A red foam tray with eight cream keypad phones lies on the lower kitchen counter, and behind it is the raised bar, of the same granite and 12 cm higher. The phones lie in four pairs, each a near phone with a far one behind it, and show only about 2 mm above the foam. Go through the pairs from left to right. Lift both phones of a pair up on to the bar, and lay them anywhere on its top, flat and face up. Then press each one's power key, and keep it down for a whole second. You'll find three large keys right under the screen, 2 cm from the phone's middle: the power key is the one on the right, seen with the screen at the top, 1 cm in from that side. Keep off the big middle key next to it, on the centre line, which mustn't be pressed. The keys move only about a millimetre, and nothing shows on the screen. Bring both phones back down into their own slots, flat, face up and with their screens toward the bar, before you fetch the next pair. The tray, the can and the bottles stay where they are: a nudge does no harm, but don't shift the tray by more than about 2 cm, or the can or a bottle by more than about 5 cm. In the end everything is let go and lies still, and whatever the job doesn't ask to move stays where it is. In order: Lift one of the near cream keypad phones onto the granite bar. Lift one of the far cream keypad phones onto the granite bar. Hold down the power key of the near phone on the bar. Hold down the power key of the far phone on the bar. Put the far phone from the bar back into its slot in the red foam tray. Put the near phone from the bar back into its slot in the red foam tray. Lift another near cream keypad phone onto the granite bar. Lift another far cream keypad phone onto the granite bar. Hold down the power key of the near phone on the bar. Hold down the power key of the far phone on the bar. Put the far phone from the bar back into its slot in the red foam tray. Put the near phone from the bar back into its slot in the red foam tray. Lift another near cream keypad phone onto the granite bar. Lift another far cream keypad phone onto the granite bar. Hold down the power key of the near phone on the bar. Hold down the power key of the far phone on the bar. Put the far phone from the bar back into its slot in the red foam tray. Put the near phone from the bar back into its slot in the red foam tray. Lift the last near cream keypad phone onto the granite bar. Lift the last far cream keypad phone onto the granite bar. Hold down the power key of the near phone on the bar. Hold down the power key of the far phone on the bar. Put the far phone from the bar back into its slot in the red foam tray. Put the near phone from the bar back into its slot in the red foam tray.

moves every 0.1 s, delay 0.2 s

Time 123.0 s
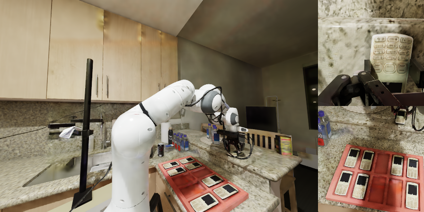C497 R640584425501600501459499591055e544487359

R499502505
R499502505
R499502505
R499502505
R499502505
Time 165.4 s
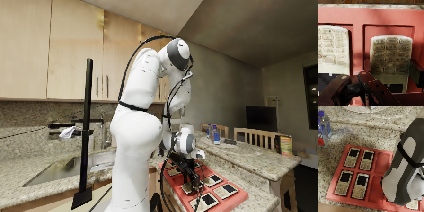C497 R539607380502600501460500592055e508442349

hold
hold
hold
hold
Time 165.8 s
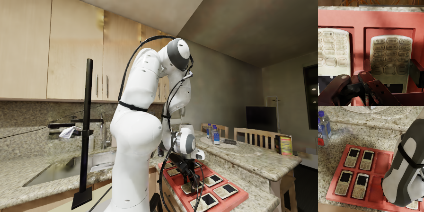C497 R539607380502600501460499592055e508442349

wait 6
R500501500
R499503500
R499505500
R498506500
R498507500
R498509500
R498509500
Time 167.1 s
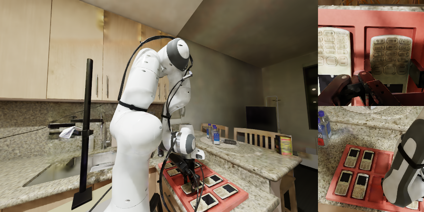C497 R539607379502600501460500592055e508442349

R498510500
R498510500
R498510500
R498510500
